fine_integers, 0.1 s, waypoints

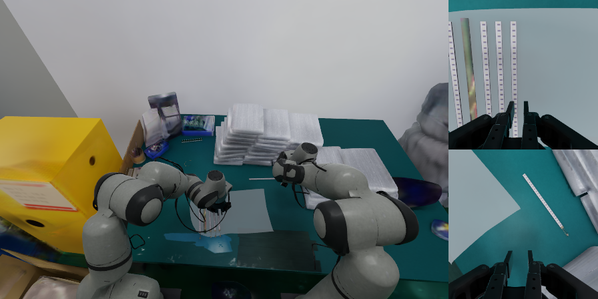R 567 -302 177, 20 9 -98, 84 -53 12, 26. L 442 53 46, 1 -4 -100, 13 -99 4, 18. Camera -120 -9 1153, 69 4 -72, 4 -100 -1
56725,-30238,17661,27088,15153,3384,2633,44164,5301,4631,30977,2057,77,1793

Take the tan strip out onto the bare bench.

60279,-28806,14362,26003,17176,2598,2636,44967,10327,4454,30623,2099,130,1833
